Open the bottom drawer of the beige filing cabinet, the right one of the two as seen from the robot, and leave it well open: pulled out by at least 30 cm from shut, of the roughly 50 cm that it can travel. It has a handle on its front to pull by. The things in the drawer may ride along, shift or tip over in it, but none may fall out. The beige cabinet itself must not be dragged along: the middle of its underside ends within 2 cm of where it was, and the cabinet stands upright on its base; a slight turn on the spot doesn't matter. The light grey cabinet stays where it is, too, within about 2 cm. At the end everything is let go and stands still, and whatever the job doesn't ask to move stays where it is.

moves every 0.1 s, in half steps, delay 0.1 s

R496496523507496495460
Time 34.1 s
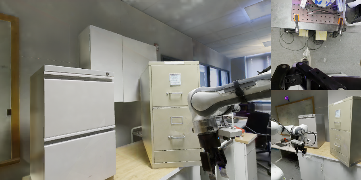C497 R572583375507595470423486438082e625503294

R492492546514492491460
R487488573521488483460
R480482593526486479470
R478480598526486477480
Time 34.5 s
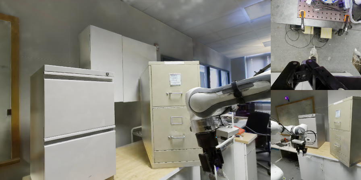C497 R572583380512596476425493434056e624502296

R477478603526486477489
R477478607527486475500
R478478605526488477500
R476478606527488477500
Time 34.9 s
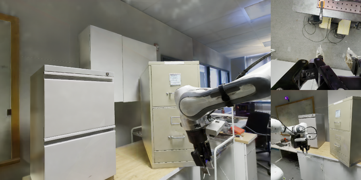C497 R569580396525596493432512428040e618500302

R477478607527488477500
R477480603528490479500
R477480603528490479500
R479480607528488479500
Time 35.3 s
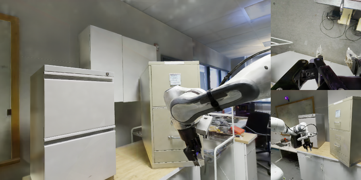C497 R567578409536593508440529426040e613499309

R479480602526488479500
R480480604528488479500
R481480608528488479500
R482480603529490480500
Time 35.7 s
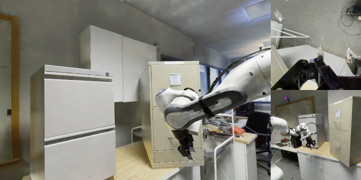C497 R565576423544586524450546427040e608498315

R482482605529490480500
R484482609529488480500
R485482606527488481500
R486484608527488481500
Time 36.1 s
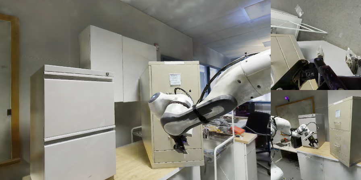C497 R564574437551577538461561431040e603499321

R486484610529488480500
R487486606527488481500
R489488605529488480500
R490490609530488482500
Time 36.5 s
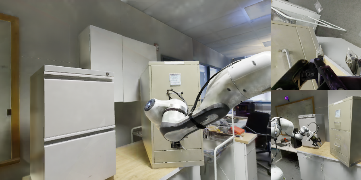C497 R563572451556565552473573437040e599500327

R491490604528488483500
R494492607528486483500
R498494606528486483500
R501496603526488484500
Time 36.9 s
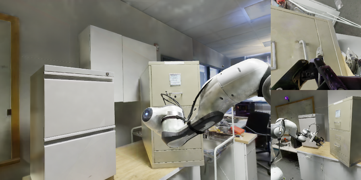C497 R563571465558551564486583447040e596501333

R500498579520492490500
R502500568516492492500
R504500561517492494500
R508498555515492494500
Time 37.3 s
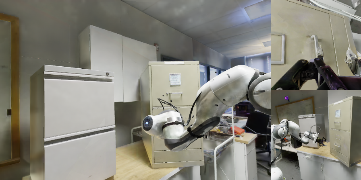C497 R564572474558541571494589454040e593503339

R508500548513492495500
R506500543511494496500
R504500539510494498500
R503500535510494498500
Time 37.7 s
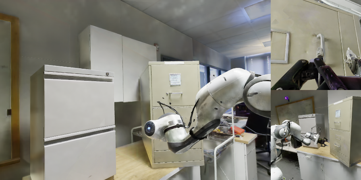C497 R566572479557535574499591458040e593504341

R503500535508496499500
R503500535508496499500
R501500532508496499500
R500498528506496500500
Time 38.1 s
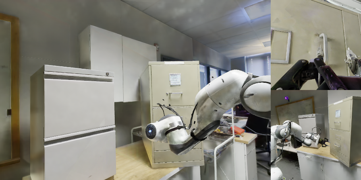C497 R567573482557531576501592461040e592504342

R498498522
R496496519
R496496519
R498496516
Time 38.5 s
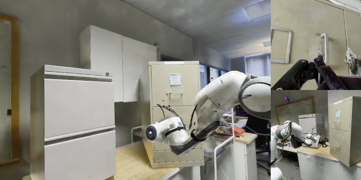C497 R567573483557530577502592462040e592505343

R499498515
R500500511
R500500504
hold
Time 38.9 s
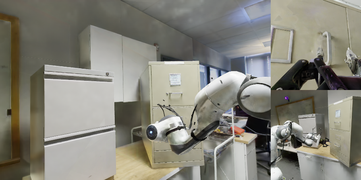C497 R567573485556530577502593463040e592505344

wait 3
R510508520
R523516543
R533526563
R539532575
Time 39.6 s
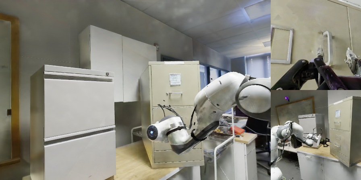C497 R569574488555530578502593463040e591506346

R539532575
R535530570
R524522553
R515514539
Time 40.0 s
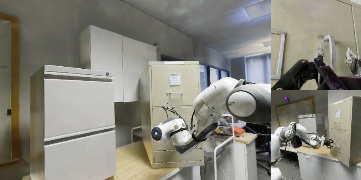C497 R576579498556530577502593463040e591509352

R507506523500500500460
R501500513500500500460
R498498507500500500463
R500498504500500500473
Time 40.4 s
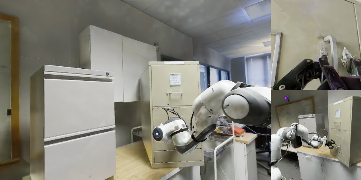C497 R577579501556530577502593463018e590511355

R499500503500500500483
R500498504500500500488
R501498487500500500488
R502498471500500500488
R503498441
R505498412
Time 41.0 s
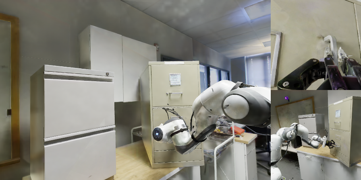C497 R577580501556530577502593463012e591510354

R504498400
R506498376
R507498356
R508498343
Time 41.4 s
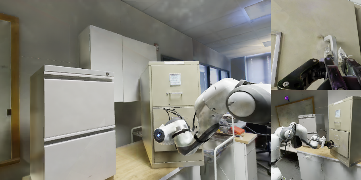C497 R577580494555530578501593463012e592508350

R508498353
R507498352
R509498349
R509498345
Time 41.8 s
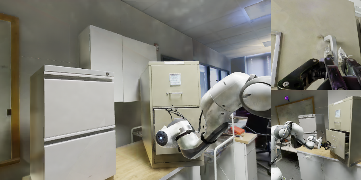C497 R578580481555530578501593463012e595503341

R507498360
R507498356
R507498352
R507498345
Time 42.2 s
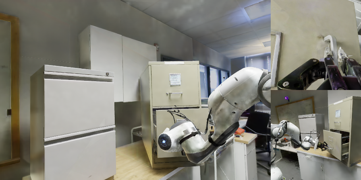C497 R578579470555530578501593463012e599501333

R507498360
R507498356
R507498352
R507498345
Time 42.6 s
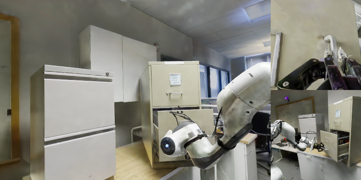C497 R579579456555530578501593463012e603499323

R507498362
R506498359
R507498356
R507498352
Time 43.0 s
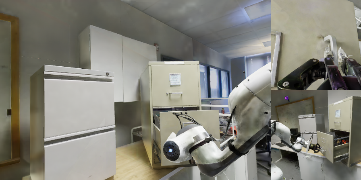C497 R580579443555530578501593463012e608498313

R505498367
R506498365
R505498363
R504498372
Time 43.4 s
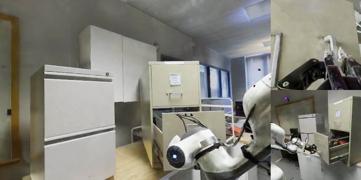C497 R580579432556530577501593463012e613499305

R504498376
R504498383
R504498398
R503498413
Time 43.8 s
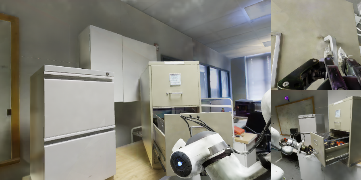C497 R581579418556530577500593463012e619501297

R502498433
R502498448
R499498458497498499540
R499498464497498497540
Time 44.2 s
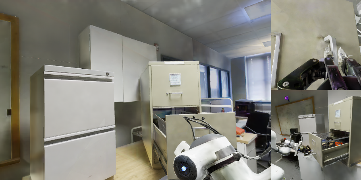C497 R581579414556530577500593464013e623503293

R499498464497498497540
R510498470499502496540
R510492464498504494540
R501488463499504496540
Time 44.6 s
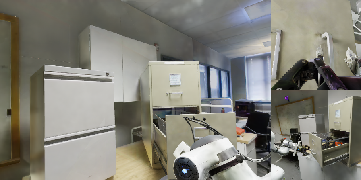C497 R579579410555531578500593463049e624504291

R492486469499502496533
R488486475499500498524
R490488478499500498515
R491490482499502498506
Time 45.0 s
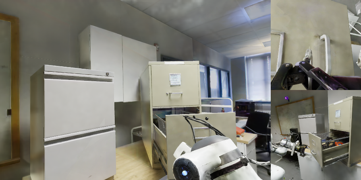C497 R577577405555531578501593463083e627505289

R494492483
R492492486
R491492488
R489490489
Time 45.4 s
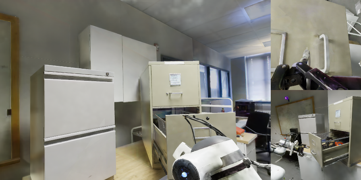C497 R576577402555530578501593463083e628505288

R491490493
R495492498
R496492501e498494516
R497494503e498494516
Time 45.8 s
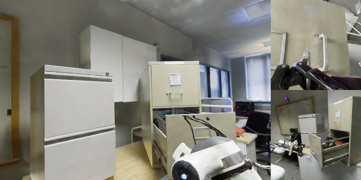C497 R575576401555530578501593464083e628505288

R497494503
R498496507
R498498507
R497500508
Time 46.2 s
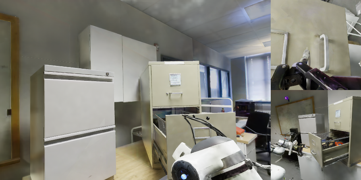C497 R575575401555530578501593464083e628505289

R496502506
R495502504
R496502501
hold
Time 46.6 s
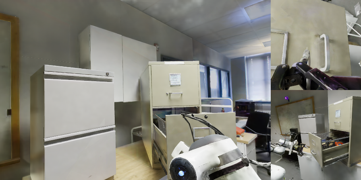C497 R575576401556531577501593462083e628505290

hold
hold
hold
hold
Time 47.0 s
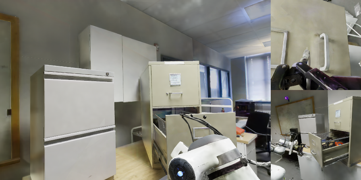C497 R574576401556531577501593462083e627504291

hold
hold
hold
hold
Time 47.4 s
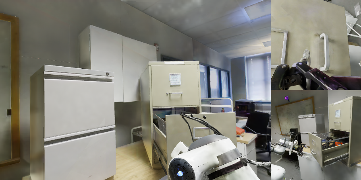C497 R574576401556531577501593462083e627504291

hold
hold
hold
hold
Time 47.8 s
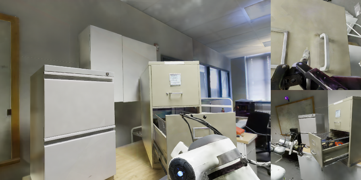C497 R574576401556531577501593462083e627504291

hold
hold
hold
hold
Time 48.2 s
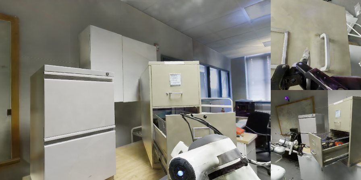C497 R574575401556530577501593463083e628505290

done
